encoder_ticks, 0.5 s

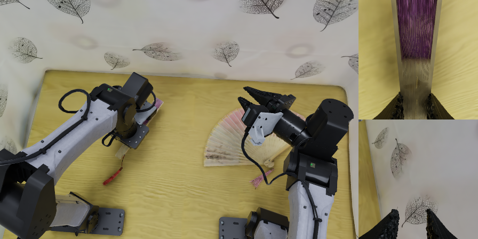R joints -15 51 39 -11 -60 -73, 283 -152 268, 67 72 -20, 56 -30 78, 28. L joints -25 86 57 -61 0 3, 221 129 76, 0 0 -100, -48 -88 -1, 22. Camera -16 -22 876, 35 2 -93, 7 -100 0
1876,2629,2488,1922,1362,1216,28,1766,3021,2695,1354,2044,2087,22

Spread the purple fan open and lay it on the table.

1889,2667,2367,2156,1233,1125,28,1634,3014,2856,1206,2056,1850,0
